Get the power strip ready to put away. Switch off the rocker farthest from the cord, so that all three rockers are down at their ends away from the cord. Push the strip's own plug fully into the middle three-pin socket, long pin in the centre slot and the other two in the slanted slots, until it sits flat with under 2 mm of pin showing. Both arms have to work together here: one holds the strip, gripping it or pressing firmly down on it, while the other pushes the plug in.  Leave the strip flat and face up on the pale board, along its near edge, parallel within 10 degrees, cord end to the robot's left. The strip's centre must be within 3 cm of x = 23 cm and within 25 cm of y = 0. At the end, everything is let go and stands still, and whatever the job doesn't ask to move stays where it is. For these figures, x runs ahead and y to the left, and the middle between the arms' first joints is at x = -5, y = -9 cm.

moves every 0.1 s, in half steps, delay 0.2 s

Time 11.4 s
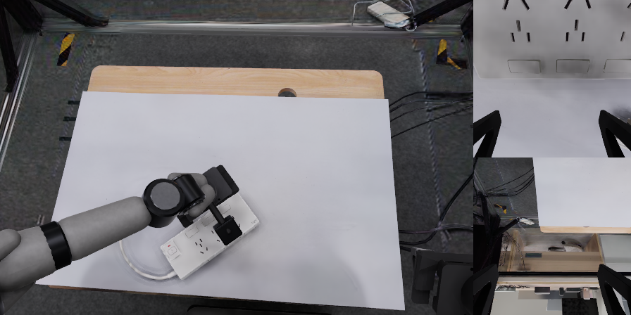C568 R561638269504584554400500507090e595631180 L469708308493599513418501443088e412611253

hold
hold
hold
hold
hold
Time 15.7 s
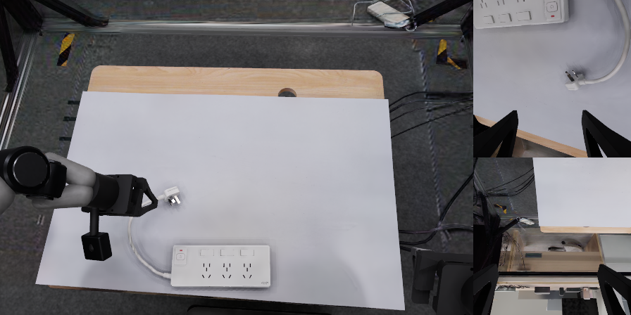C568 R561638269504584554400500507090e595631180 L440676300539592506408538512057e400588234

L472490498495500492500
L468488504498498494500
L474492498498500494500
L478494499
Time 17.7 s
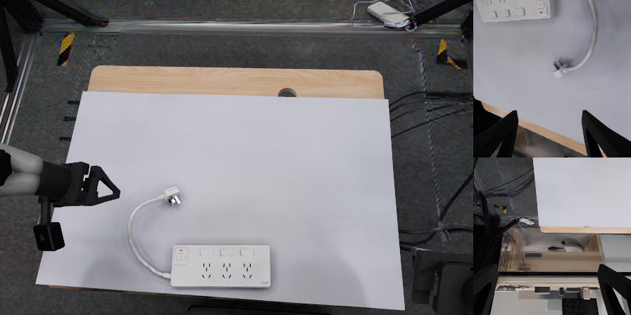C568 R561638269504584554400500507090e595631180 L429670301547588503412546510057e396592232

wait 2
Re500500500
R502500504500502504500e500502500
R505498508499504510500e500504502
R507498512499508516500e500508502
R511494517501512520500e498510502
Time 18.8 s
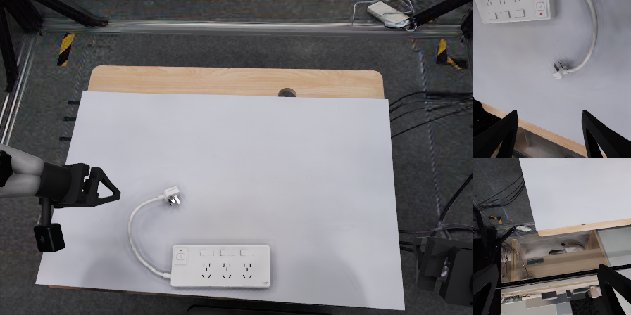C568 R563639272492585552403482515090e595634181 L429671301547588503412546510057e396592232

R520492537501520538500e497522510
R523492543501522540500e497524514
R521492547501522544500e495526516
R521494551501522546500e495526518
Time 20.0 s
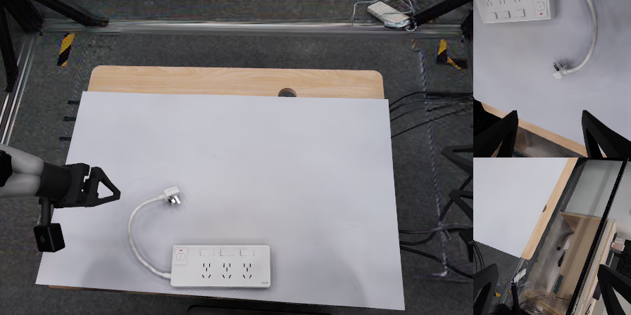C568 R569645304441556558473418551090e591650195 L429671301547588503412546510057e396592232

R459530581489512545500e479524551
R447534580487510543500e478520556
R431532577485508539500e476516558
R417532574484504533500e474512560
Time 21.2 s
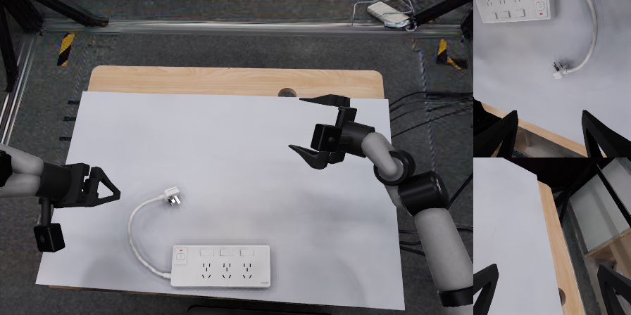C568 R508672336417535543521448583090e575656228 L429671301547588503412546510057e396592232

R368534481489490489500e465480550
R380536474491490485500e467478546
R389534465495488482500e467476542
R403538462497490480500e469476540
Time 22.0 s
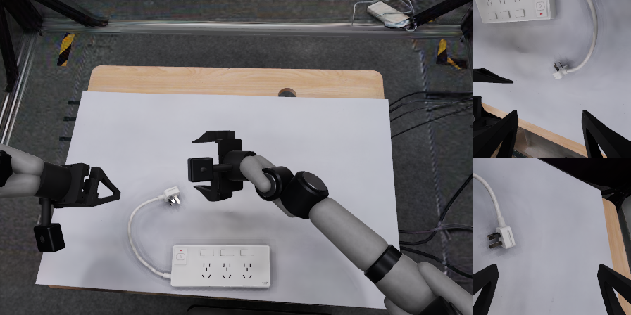C568 R461691320420556523497458591090e562649244 L429671301547588503412546510057e396592232

R464532470507492480500e477480522
R472528474509492481500e479482519
R480526477507494484500e483482515
R487522483507496486500e485484513
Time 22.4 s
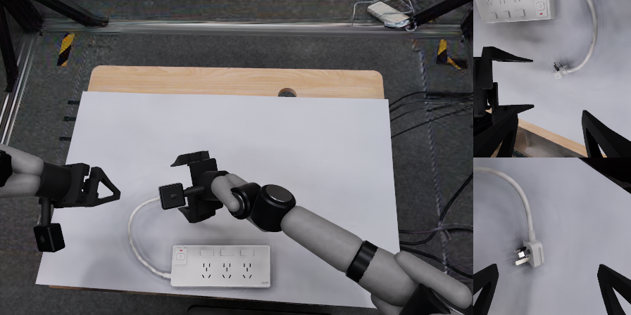C568 R452698311427566519484457589090e557645248 L429671301547588503412546510057e396592232

R491516491507498487500e489488511
R496512496505498492500e492492507
R500508502506500496500e496494504
R502504504e498496502
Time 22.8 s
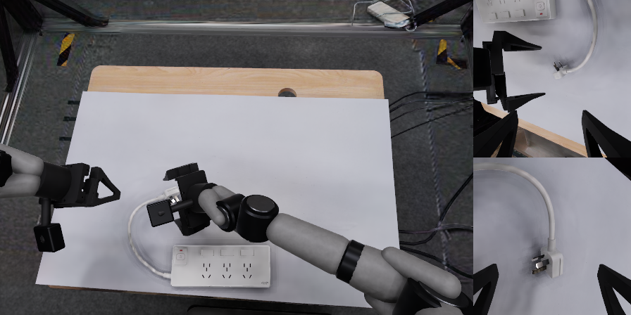C568 R450702307432571518478456587090e555643250 L429671301547588503412546510057e396592232

R502500504
R502500506
R502500506
R502500506
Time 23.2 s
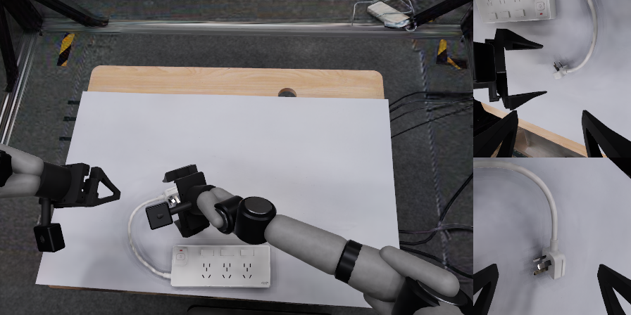C568 R450703307432571519478455587090e555642251 L429671301547588503412546510057e396592232

R502500504
hold
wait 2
R484516507498498498460
R469528514496498498460
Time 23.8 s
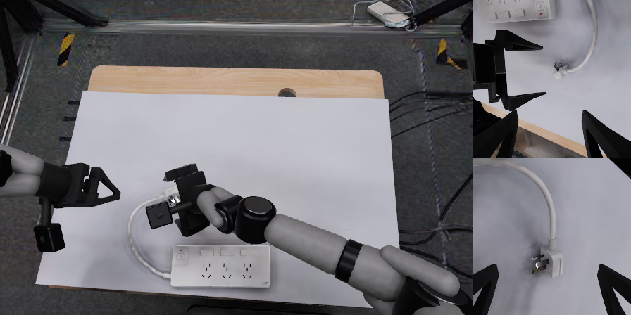C568 R450702307432571520478455586090e553643251 L429671301547588503412546510057e396592232

R458528509496496500462
R452524503496494502482
R464524498496496500500
R472518498 Le492512497
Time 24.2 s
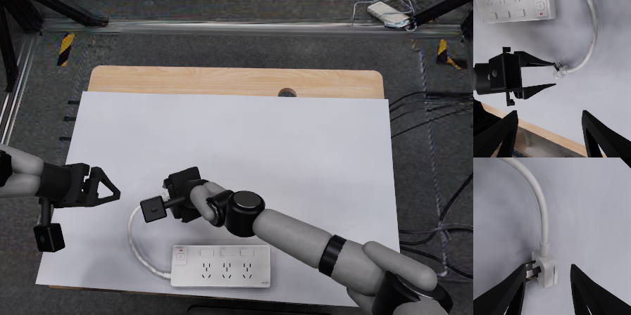C568 R445709312434573520476455586035e547644253 L429671301547588503412546510057e395592232

R476514498 Le490514497
R478516497 L498506494
R486510495 L497506492
R491502493
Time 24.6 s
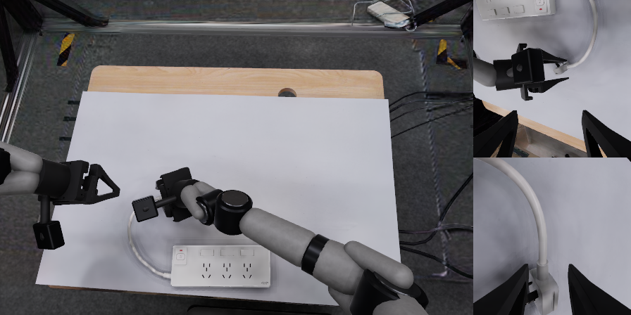C568 R441712313435573519476456586035e541645253 L429671301546589503412546511057e395593232

R496500494498498502464 L502496502
R496498494498498502464
R498500494498498502480
R498502494496498502483
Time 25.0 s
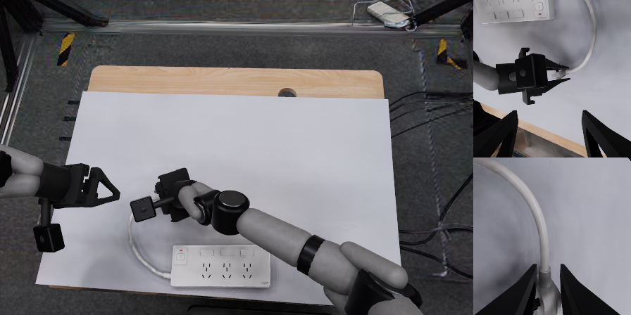C568 R440712313434573519476456586018e540646253 L428671301546588503412546510057e394594232

R496500494498498502483
R500500498498500500483
R504480494510490505490
R505458490523480511490
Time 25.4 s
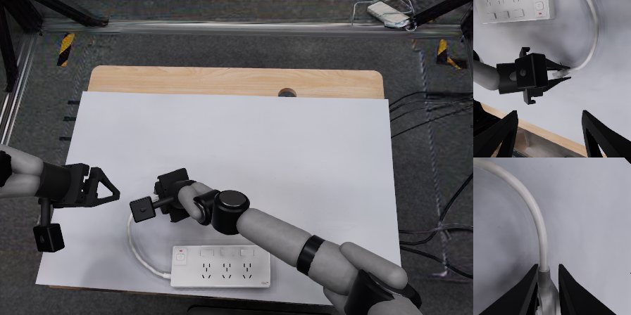C568 R440712312434573518476456587018e541646253 L428671301546588503412546511057e394594232

R511454491531476512490 L511508507497498492496
R514454497531478512490 L521518513495498484500
R516462493531478512490 L531526514493498478500
R515468489531476514490 L533528512493498478500e499558522
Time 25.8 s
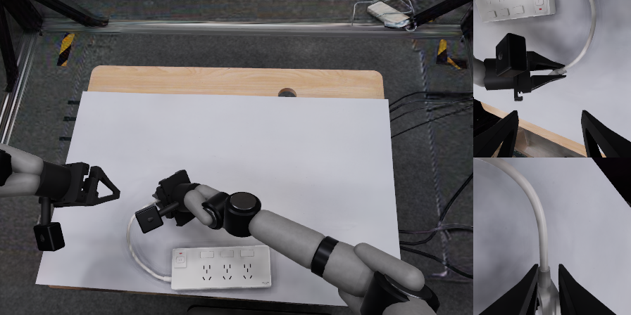C568 R441705309425564519468441574018e546645252 L430671303550586503414550509054e394597233

R517478485531476514490 L529524514495498478500e499562518
R519482483529478512490 L529532510493498478500
R521486483529478512490 L532536504491498479500
R521486485531476512490 L531528510493498480500
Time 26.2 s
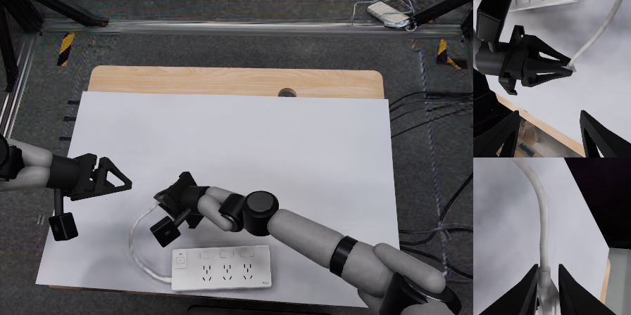C568 R444700306417552518464424554018e552643252 L436676306563578500422563505054e395606237

R519488485529476512490 L525520510497498486500e505554510
R521490485529478512490 L525520508499500492500e502550504
R514492493516488507490 L518522495
R514492495514490505490 L515522491
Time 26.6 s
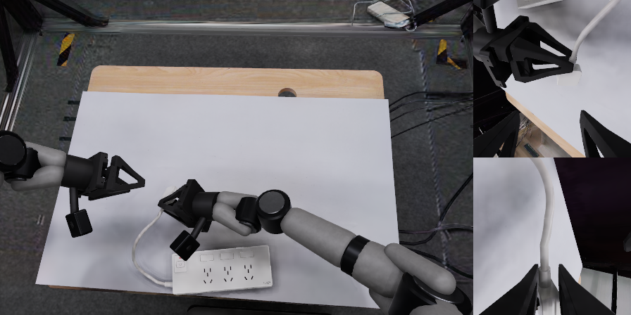C568 R447697302409540513464411529018e554642251 L440679309570572501428570503054e396615240

R513490491518486507490 L512514499
R513492491518486507490 L512512501e500524498
R512498497510492503490 L512508501e500526496
R508494497508492503490 L512510495
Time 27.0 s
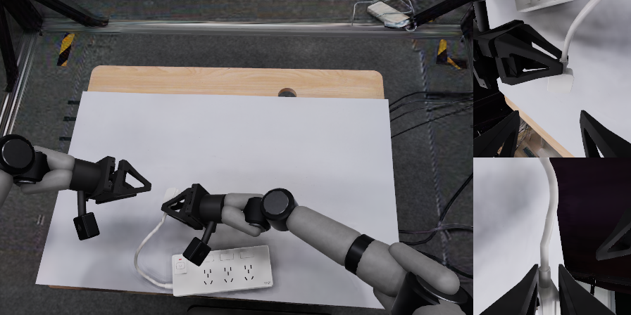C568 R449696300407536509466407516018e555641251 L442682308570572499428570503054e397618240

R508492495510492505490e503514492 L510514493
R508492495512490505490e505518490 L512510499
R508492493511492507490 L512508501
R503494484509490507490 L512508499
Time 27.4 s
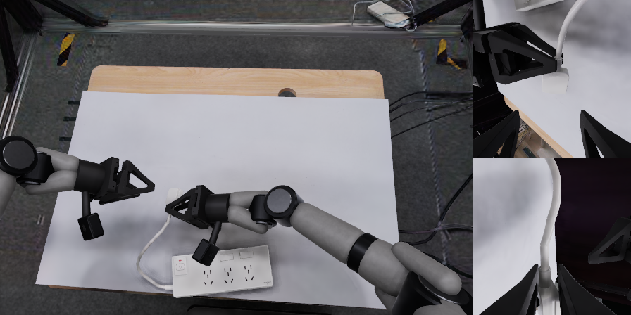C568 R451695301406534507467406507018e555642251 L443684307570572499429570502054e397621239

R503494490506492506490 L508508499
R502496496e503516492 L506506502e502516498
Re503516490 L506504502e502516498
L506504498
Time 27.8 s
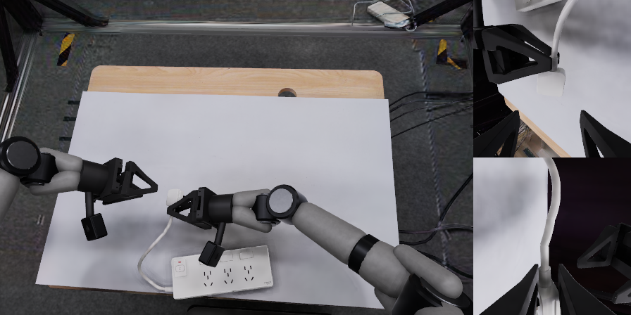C568 R452695299405530504470405501018e555643250 L444685307570572499428570502054e397622239

R498498494 L504502498
R498498496
R498498496
hold
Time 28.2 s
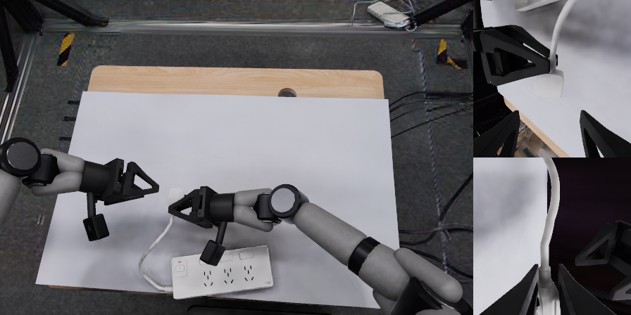C568 R452695299405530504470405502018e555645250 L445685307570571499429570502054e397623239

hold
hold
hold
L514512499502504502495
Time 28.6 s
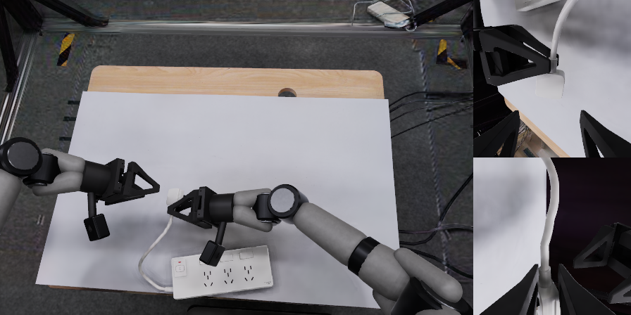C568 R452694299405530504470404501018e555645250 L445685307570571498429570502054e397624240

L526526500504508504495
L534530500506510504500
L530528500506508504500
L520520503504504504500
L514516503504502502500
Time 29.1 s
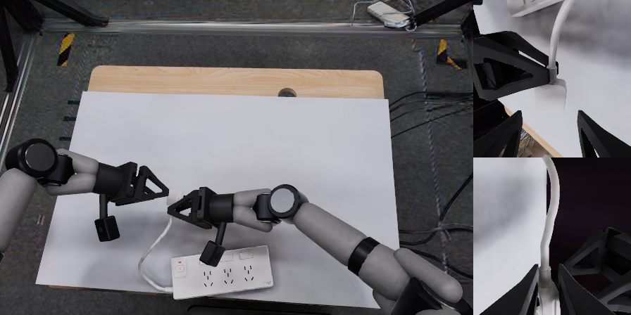C568 R452694299405530504470405501018e555645249 L450690307568573496427568509049e399627241

L510516503
L512516499502502500500
L510512501
L510510501
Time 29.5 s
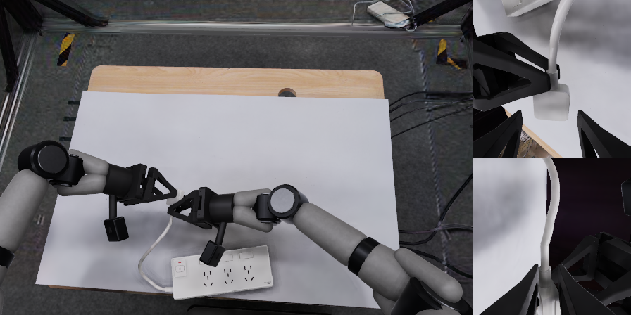C568 R452694299405530504470405501018e555645249 L452693307567574496427567511049e400629241

L508508501
L506510502
L506512502
L504510500
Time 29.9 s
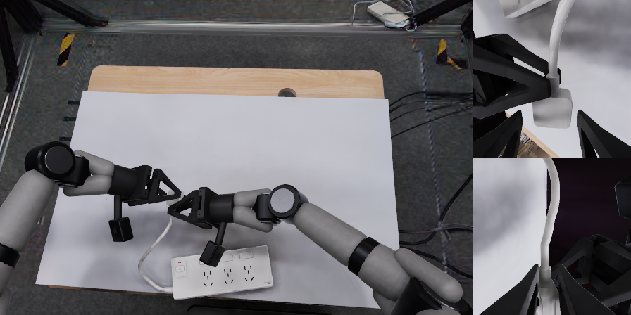C568 R452694299405530504470405501018e555645249 L454694307568573496427568512049e401631241

L502506500
L500506500
L500504500500500502460
L500504500500500502460
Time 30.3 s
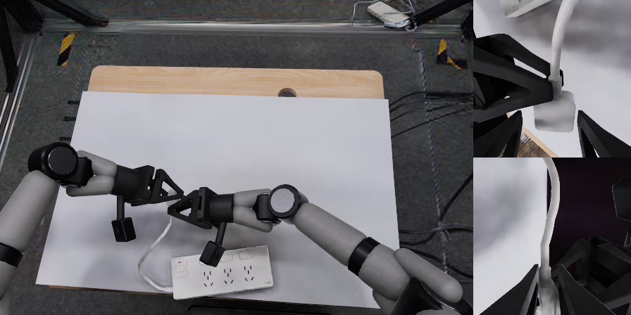C568 R452694299405530504470405501018e555645249 L455694307568573496428568512049e401631241

L502502500500500500466
L502502500500500500467
L502502500500500500467
L502500500500500500467
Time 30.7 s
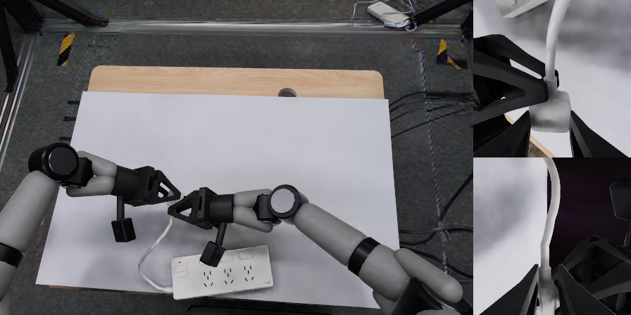C568 R452695299405530504470405501018e556645249 L455695307567574496427567512033e401631241

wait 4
R500498502500502500514
R502498502500502500508
R512494497500500500507
R528492498e525510482
R551496487500498494500e546504475
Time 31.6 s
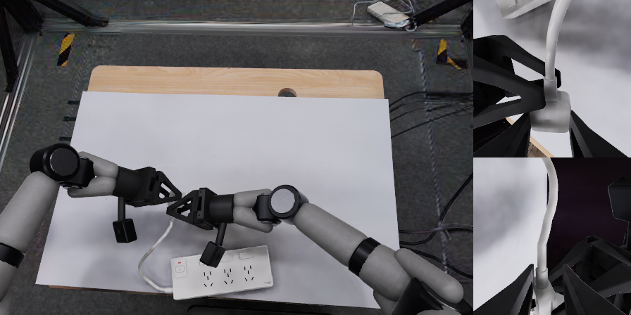C568 R452694298405530503470405501026e558645248 L455695307567574496427567512033e401631241

R567504476499498488500
R557510476499498488500
R554512472499498486474
R558510468501496482474
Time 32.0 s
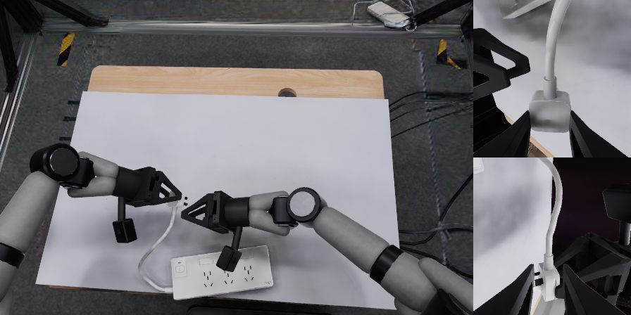C568 R463695294406535502465406501026e566644244 L455695307567574496427567512033e401631241

R564512464501494480489e550474475
R549512483499498486500e533488480
R545510479499498488500
R552514464501494484500
